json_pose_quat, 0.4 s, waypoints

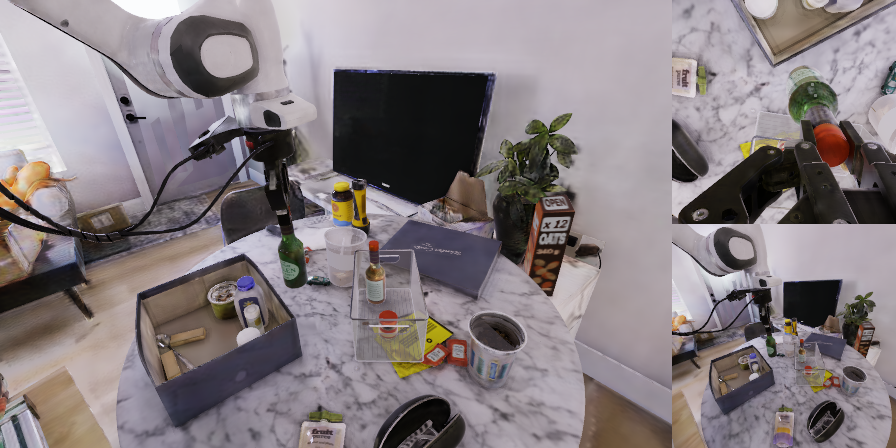R 517 -3 333, 4 0 -100, 72 69 3, 24. Camera 179 -436 601, 65 59 -48, 64 -76 -7
{"arm": {"position": [0.517, -0.003, 0.333], "rotation": [0.016, 0.391, 0.920, 0.009], "gripper": 0.024}}

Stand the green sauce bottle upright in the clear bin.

{"arm": {"position": [0.686, -0.108, 0.318], "rotation": [0.000, 0.389, 0.921, 0.000], "gripper": 0.000}}
